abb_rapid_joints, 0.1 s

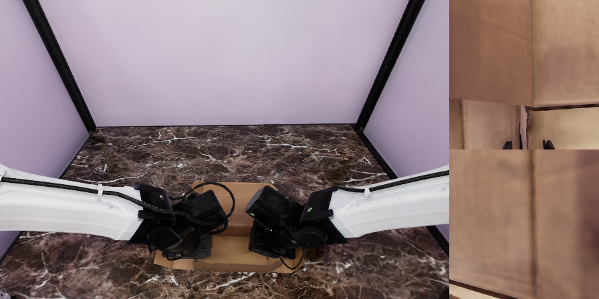R joints 65 101 53 -18 7 68, 201 -78 16, 31 30 -90, -10 -93 -34, 0. L joints -66 104 65 -35 -16 -62, 192 75 34, 35 -12 -93, -6 -99 11, 23. Camera -87 1 580, 76 0 -65, 0 -100 -1
T_ROB_R: MoveAbsJ [65.4,100.7,53.3,-18.3,7.4,68.0], vmax, fine, tool0;
T_ROB_R: g_MoveTo 0.0;
T_ROB_L: MoveAbsJ [-66.3,104.3,64.7,-34.9,-16.0,-62.2], vmax, fine, tool0;
T_ROB_L: g_MoveTo 22.8;

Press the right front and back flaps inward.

T_ROB_R: MoveAbsJ [65.3,102.2,52.8,-16.4,7.4,67.6], vmax, fine, tool0;
T_ROB_L: MoveAbsJ [-66.4,104.3,63.9,-34.3,-16.7,-62.1], vmax, fine, tool0;
T_ROB_L: g_MoveTo 14.2;
